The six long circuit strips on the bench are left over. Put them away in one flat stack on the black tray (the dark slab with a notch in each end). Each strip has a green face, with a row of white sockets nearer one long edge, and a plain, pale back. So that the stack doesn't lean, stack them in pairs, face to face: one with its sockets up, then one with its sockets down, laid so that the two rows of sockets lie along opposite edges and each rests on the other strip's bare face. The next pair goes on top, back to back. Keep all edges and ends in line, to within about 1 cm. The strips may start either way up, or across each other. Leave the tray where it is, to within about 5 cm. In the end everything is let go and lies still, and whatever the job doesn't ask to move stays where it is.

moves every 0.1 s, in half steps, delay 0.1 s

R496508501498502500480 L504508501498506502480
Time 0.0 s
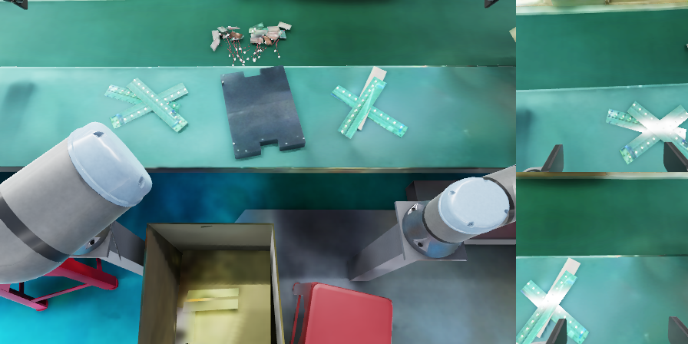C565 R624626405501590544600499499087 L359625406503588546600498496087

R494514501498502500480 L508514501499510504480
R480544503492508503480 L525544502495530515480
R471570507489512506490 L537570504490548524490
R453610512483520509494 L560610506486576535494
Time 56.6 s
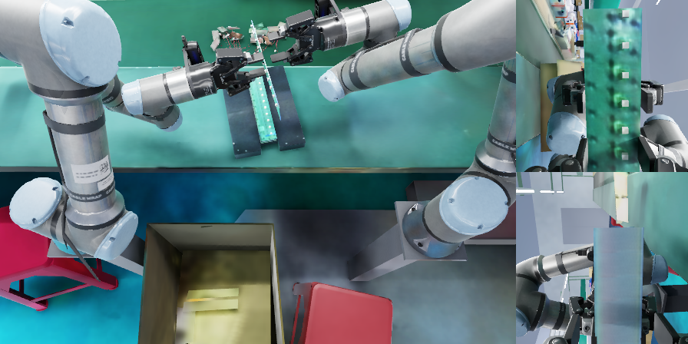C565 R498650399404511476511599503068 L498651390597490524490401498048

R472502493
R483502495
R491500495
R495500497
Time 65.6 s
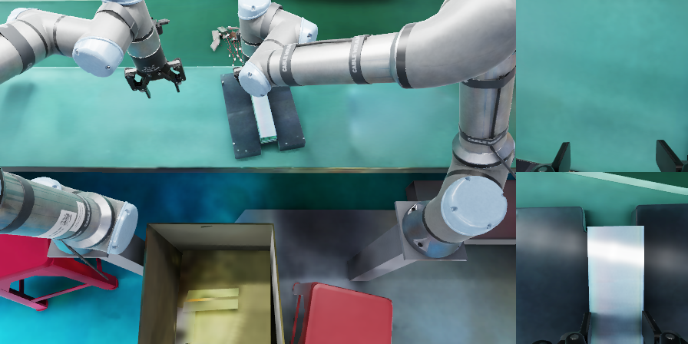C565 R492714420501600502598498518047 L428687395500600500597500524077

hold
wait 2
R500500500500500500530
R500500500500500500530
R500498500500500500530
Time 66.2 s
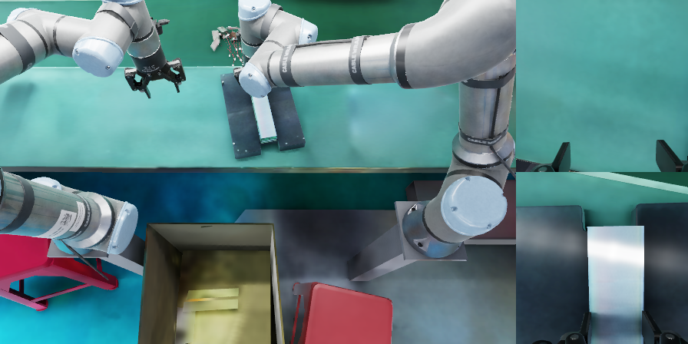C565 R492714420501600502598498518047 L428687395500600500597500524077

R500498500500500500530
R502482500500500500523
R502468500500500500509
R518434501
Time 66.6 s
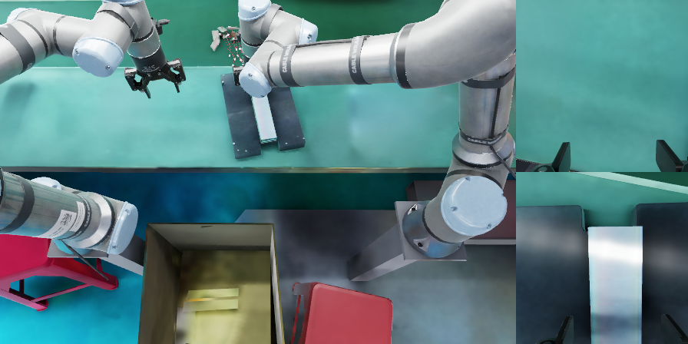C565 R493714420501600502598498518077 L428687395500600500597500524077

R533400500
R567372501498498502500
R598354501
R614358501496498503500
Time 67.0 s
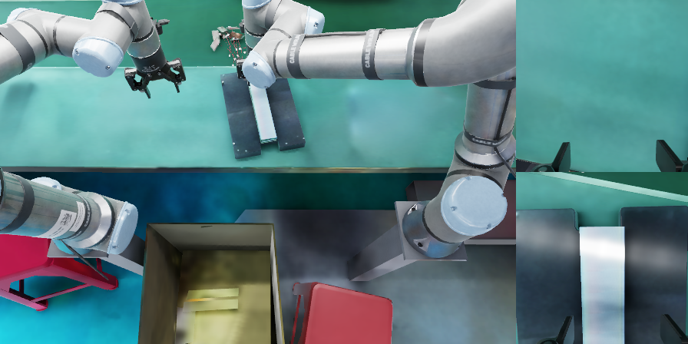C565 R497704420501600502598498518077 L428687395500600500597500524077

R621370497494498501500
R601400497
R579426497
R550454497
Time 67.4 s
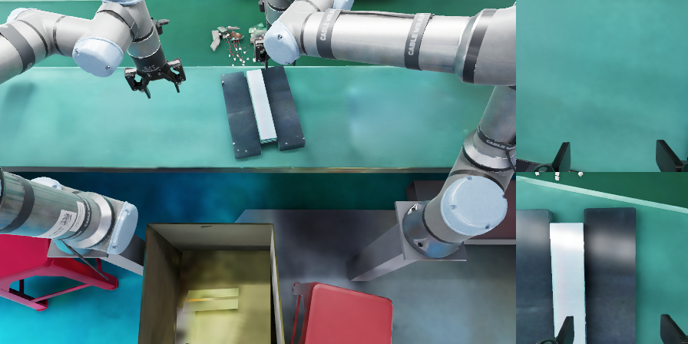C565 R510689420501600500598499519077 L428687395500600500597500524077

R528472499
R514484500
R508492499
R504494499
